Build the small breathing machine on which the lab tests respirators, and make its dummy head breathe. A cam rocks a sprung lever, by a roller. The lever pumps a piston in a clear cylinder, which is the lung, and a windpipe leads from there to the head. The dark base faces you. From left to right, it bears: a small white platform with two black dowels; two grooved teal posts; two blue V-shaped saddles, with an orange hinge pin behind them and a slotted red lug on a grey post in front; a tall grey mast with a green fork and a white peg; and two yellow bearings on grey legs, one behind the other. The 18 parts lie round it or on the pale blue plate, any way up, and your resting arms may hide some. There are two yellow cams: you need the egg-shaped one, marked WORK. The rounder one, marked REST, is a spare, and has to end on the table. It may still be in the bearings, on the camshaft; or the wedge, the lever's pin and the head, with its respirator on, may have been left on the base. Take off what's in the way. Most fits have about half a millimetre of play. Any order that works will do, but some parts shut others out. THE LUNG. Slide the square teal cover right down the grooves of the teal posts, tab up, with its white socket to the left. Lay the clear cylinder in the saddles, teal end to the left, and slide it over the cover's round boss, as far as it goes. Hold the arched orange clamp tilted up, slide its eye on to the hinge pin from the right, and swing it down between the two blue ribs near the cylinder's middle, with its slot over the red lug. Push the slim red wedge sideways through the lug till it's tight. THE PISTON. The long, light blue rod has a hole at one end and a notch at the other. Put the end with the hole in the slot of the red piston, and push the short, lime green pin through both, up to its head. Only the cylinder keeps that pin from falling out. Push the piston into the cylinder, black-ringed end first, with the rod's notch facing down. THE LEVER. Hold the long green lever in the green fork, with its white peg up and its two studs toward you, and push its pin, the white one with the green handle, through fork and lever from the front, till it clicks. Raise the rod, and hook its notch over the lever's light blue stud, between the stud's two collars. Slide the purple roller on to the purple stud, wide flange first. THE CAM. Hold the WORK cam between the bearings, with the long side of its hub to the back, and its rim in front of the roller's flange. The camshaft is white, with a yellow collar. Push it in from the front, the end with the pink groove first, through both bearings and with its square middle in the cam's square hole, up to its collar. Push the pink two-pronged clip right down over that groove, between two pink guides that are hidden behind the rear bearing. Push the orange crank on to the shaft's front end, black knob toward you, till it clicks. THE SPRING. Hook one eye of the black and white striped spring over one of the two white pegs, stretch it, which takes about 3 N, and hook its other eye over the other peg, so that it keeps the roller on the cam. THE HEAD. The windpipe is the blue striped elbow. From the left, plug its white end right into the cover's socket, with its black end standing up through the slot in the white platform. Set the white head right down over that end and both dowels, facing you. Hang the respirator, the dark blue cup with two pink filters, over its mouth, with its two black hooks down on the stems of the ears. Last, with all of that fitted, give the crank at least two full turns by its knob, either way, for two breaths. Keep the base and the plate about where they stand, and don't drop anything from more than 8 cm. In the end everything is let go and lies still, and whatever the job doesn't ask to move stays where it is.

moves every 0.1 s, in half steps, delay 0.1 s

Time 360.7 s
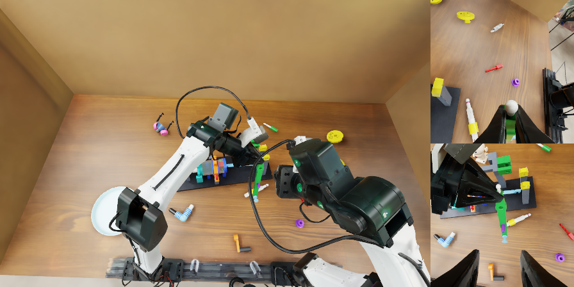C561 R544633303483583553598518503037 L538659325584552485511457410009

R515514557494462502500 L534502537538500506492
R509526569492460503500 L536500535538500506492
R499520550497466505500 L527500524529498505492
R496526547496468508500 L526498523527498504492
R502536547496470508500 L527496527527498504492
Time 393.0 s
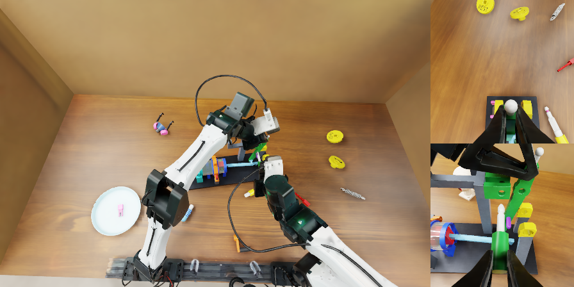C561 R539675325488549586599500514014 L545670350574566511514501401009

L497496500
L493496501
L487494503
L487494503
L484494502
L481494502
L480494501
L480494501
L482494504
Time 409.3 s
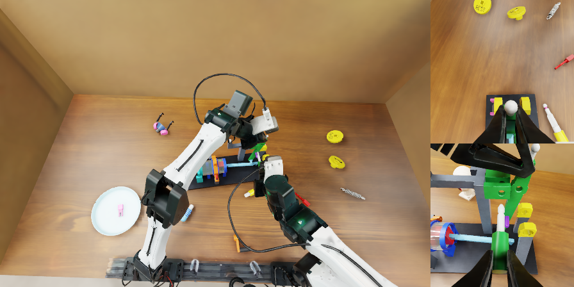C561 R539675325488549586599500514014 L544669349575566508511500401009

L497504505
L497504505
L497504505
L497504505
L497504505
L494504505
L494504505
L491504505
L489506506
L491506505
L491504505
L491506505
L491504505
L491506505
L491506505
L491506505
L491504505
L491504505
L491504505
L491504505
L491504505
L491504505
L491504505
L491504505
L491506505
L491506505
L491506505
L489506506
L489508506
L491506505
L491508505
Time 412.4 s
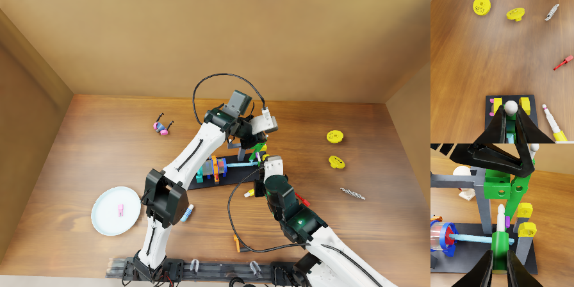C561 R539675325488549586599500514014 L544669349575565508510500401009

L489508506
L491508505
L491508505502496503492
L491508505502496503492
L491508505502496506492
L491508505502496506492
L492506506502496506492
L492506506502496506492
L493506508502496506492
L493504508504496505492
L493506508504496505492
L492506506502496506492
L492506506502496506492
L493506508502496506492
L498504507503496508492
L503502508505496509492
L500500510505496509492
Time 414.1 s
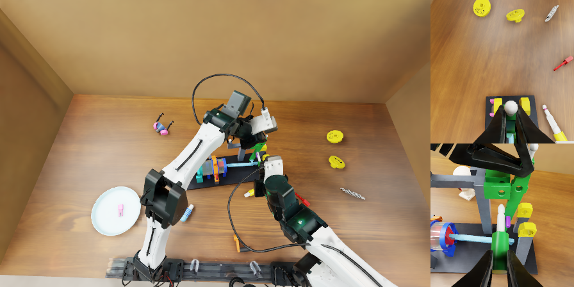C561 R539675325488549586599500514014 L544669349576565508510500401009

L498500514505494509492
L495500517504496505492
L492502516504496505492
L496500511501496504492
L499500506501498504492
L504500502500500503492
L506500501
L500500503
L495500507501498504492
L495500507
L495500507
L495500507
L495500507
L495500507
L495500507
L495500507
L495500507
L495500507
L495500507
L495500507
L495500507
L495500507
L495500507
L495500507
L501500504
L507500502498500504492
L508502501
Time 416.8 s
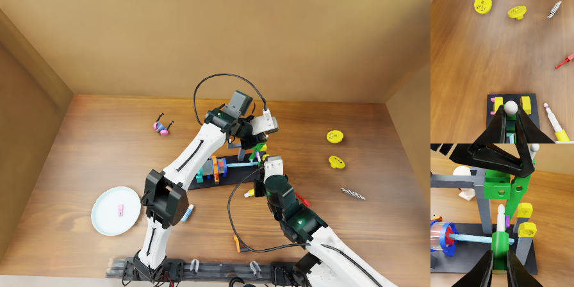C561 R539675325488549586599500514014 L544669349574567509511501401009

L511500501
L514500502
L514500502
L514500502
L514500502
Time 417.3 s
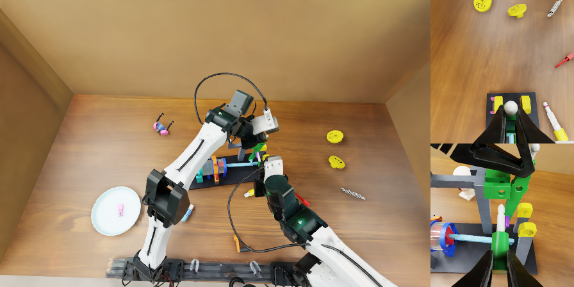C561 R539675325488549586599500514014 L544669349573568509511501401009

L514500502
L514500502
L514500502
L514500502
L514500502
L514500502
L514500502
L514500502
L514500502
L514500502
L514500502
L514500502
L514500502
L514500502
L514500502
L514500502
L514500502
L515500503
L519500505
L519500505
L519500505
L519500505
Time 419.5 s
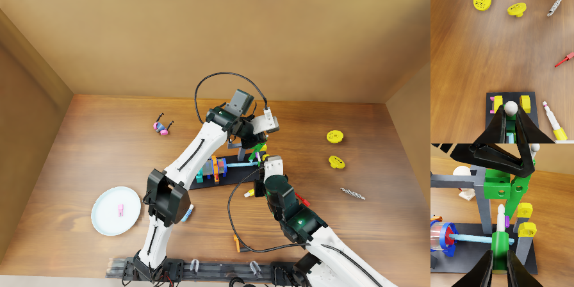C561 R539675325488549586599500514014 L544669350572568509512501401009

L520502502
L530498502503504495492
L531496501503504495492
L528498500503504495492
L528498500503504495492
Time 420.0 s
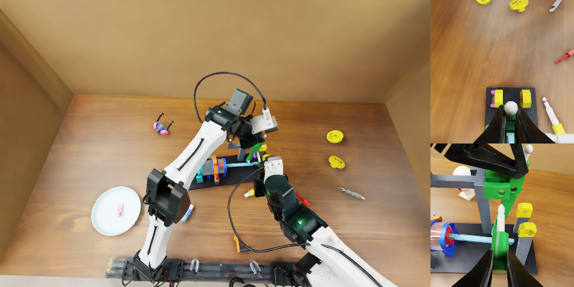C561 R539675325488549586599500514014 L543669350571570509513499401009

L522498498503504498492
L514500499
L512504483496506498492
L511506478493508498492
L509506480493506498492
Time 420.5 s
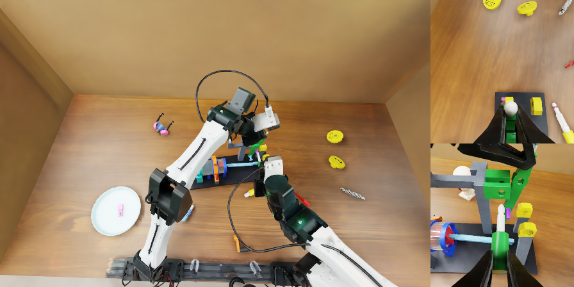C561 R539675325488549586599500514014 L544668353571569514515504401009

L506506482493506498492
L508506484495506497492
L506506485496504498492
L504508489
L502504493
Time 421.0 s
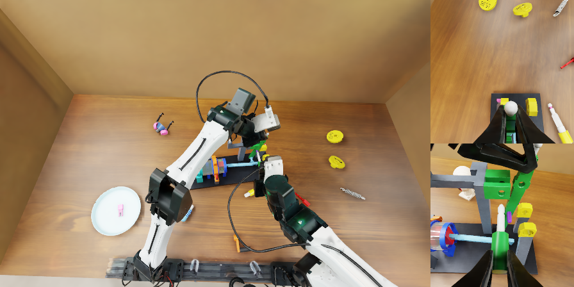C561 R539675325488549586599500514014 L545669351572569510513501401009

L503498495
L502498496
L503496498
L502494499
L500494500
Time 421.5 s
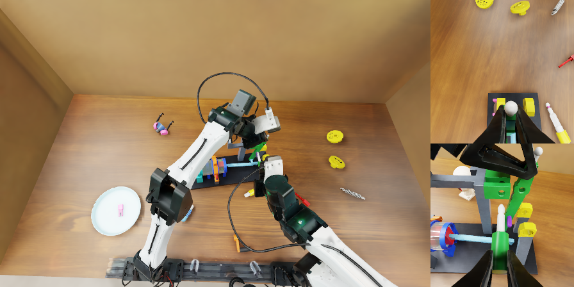C561 R539675325488549586599500514014 L545670351572569509512501401009

L498494501
L497494500
L497494500
L497494500
L498492501
L498492501
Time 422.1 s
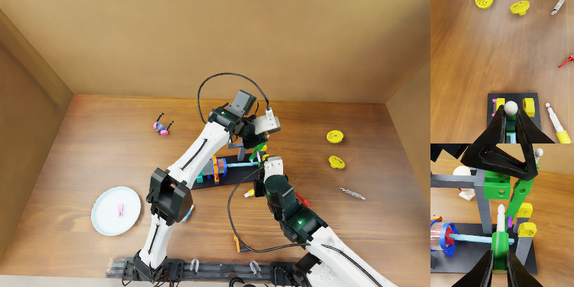C561 R539675325488549586599500514014 L545670351572569509512501401009

L498492501
L494492502
L489490506
L488492504
L487492503
L488492502
L491490502
L491490502
L491492502
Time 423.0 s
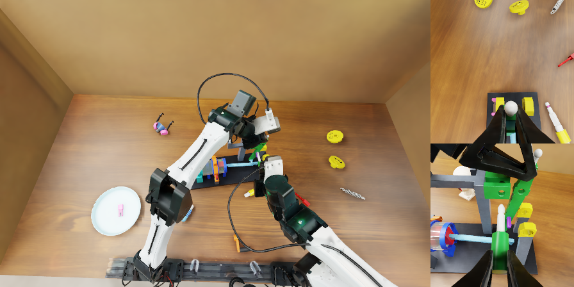C561 R539675325488549586599500514014 L545670350572569509512501401009

L491492502
L492492503
L494496505
L494500505
L495500504
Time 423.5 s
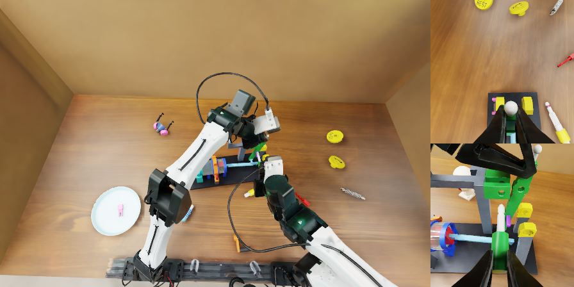C561 R539675325488549586599500514014 L544669350572569510512502401009

hold
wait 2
L503500495
L508500491
L507500492
L507500492
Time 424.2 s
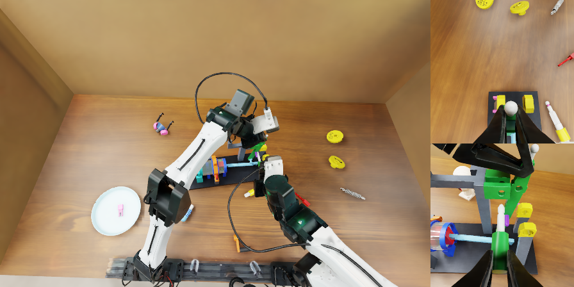C561 R539675325488549586599500514014 L544669350572569510512501401009

L506500495
L505500496
L505500496
L505500496
L505500496
L505500496
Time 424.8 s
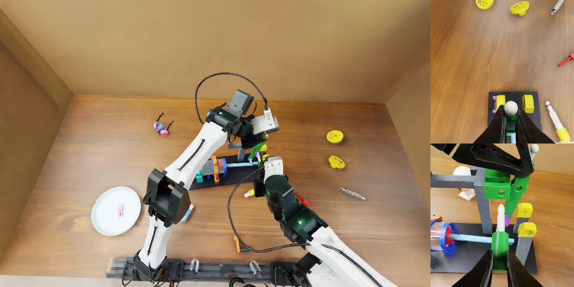C561 R539675325488549586599500514014 L544669350572568510512502401009

L505500496
L503500498
L503500498
hold
hold
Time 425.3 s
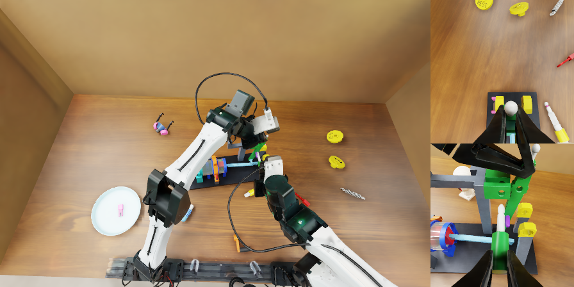C561 R539675325488549586599500514014 L544669350572568510512501401009

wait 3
L495500504
L491500507
L488500507
L488500507
L489500506
L491500505
L491500505
L491500505
L491500505
